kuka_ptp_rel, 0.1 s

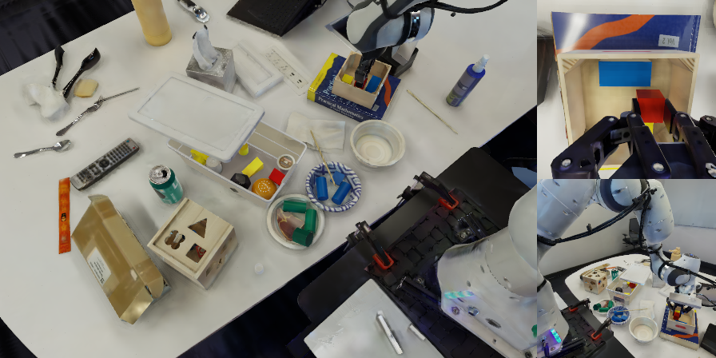R joints -30 47 2 -107 -4 153 -48, 542 -275 99, -2 1 -100, -38 92 2, 29. Camera 151 400 896, 35 -28 -89, -63 -78 0

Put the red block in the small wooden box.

PTP_REL {A1 0.02, A2 0.43, A3 -0.03, A4 0.22, A5 -0.01, A6 0.20, A7 0.01}
GRIP(0.0)
